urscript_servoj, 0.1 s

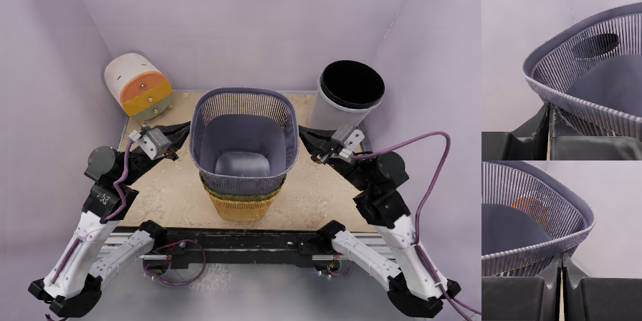R joints 33 38 62 -8 -19 -16, 189 -131 470, 60 76 25, 67 -65 35, 0. L joints -30 40 61 -4 21 15, 201 129 470, 60 -76 26, -67 -65 -36, 0. Camera -163 13 952, 48 -1 -88, 0 -100 1
servoj([0.5678, 0.6607, 1.0777, -0.1311, -0.3253, -0.2868]) # right
rq_move(255) # right
servoj([-0.5159, 0.6913, 1.0668, -0.0738, 0.3703, 0.2693]) # left
rq_move(255) # left

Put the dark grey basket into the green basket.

servoj([0.5511, 0.6163, 0.9222, -0.0766, -0.3574, -0.1847]) # right
servoj([-0.4864, 0.6519, 0.9229, -0.0293, 0.4213, 0.1694]) # left
